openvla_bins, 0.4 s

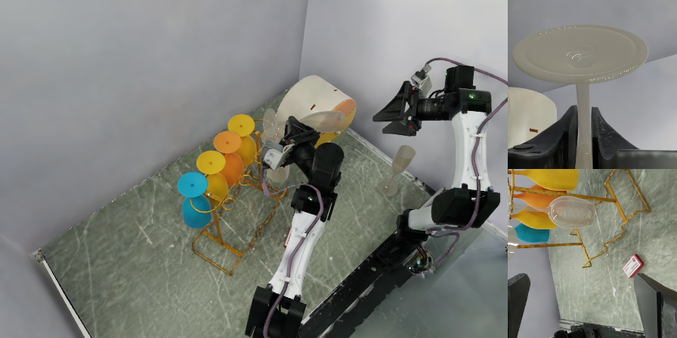R 351 -127 1041, -81 -7 58, 54 29 79, 80. L 86 -112 934, -56 -71 42, 30 -65 -70, 9. Camera 1153, 0 -57 -82

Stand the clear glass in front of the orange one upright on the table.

103 110 112 102 88 148 234 129 110 126 149 160 105 0
